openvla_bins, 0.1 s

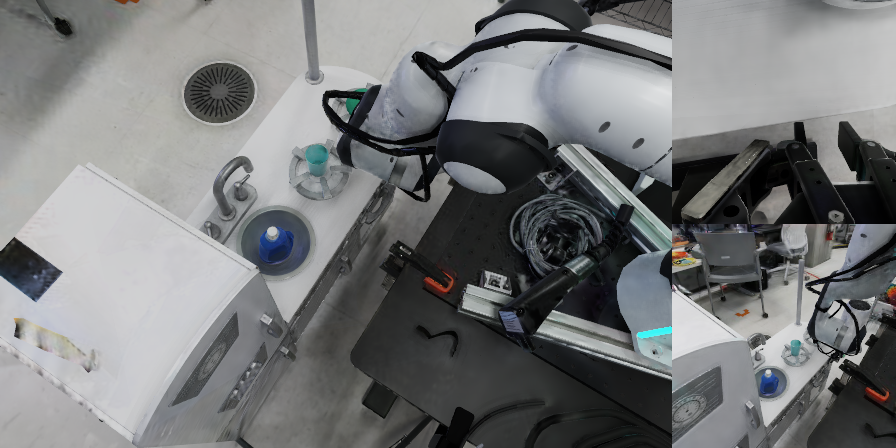R 171 -147 1236, 4 15 99, 59 -80 10, 31. Camera 1081, 0 -35 -94

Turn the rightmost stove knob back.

129 127 121 129 130 139 99
